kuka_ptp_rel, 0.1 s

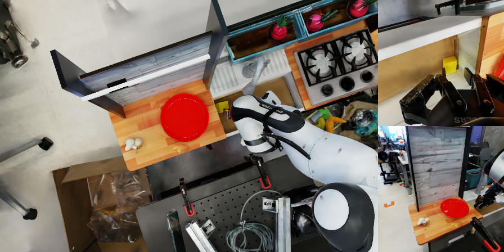R joints -44 68 27 -108 40 177 -62, 552 -115 90, 30 35 -89, 14 90 40, 45. Camera 494 77 1248, 4 -2 -100, -30 -95 0

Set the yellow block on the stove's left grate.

PTP_REL {A1 0.36, A2 0.69, A3 -0.12, A4 0.78, A5 0.00, A6 -0.02, A7 0.02}
GRIP(44.3)
